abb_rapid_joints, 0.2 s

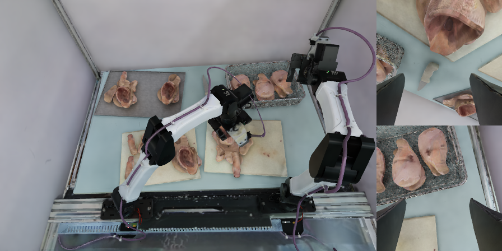R joints -12 85 79 -29 0 0, 419 -396 256, 80 -17 -57, -21 -98 0, 83. L joints -57 135 131 -74 -2 94, 314 -100 129, 16 -18 -97, -48 85 -23, 83. Camera -200 16 931, 53 4 -85, -2 -100 -6
T_ROB_R: MoveAbsJ [-11.8,85.5,78.8,-28.9,0.0,-0.2], vmax, fine, tool0;
T_ROB_R: g_MoveTo 83.1;
T_ROB_L: MoveAbsJ [-56.8,134.7,131.1,-73.9,-2.3,94.1], vmax, fine, tool0;
T_ROB_L: g_MoveTo 83.1;

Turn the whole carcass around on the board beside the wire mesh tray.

T_ROB_R: g_MoveTo 83.4;
T_ROB_L: MoveAbsJ [-59.3,139.6,133.2,-79.8,-2.8,99.2], vmax, fine, tool0;
T_ROB_L: g_MoveTo 83.4;
